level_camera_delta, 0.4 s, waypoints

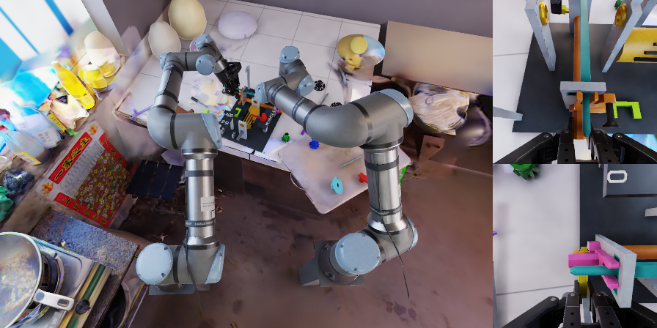R 167 1017 873, 5 100 8, -90 1 43, 13. L -64 1020 928, 44 88 -19, -42 1 -91, 18. Camera 1068, -2 89 47, 100 2 0

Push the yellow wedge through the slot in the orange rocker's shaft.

R499500497499500500487 L500500500500500500482
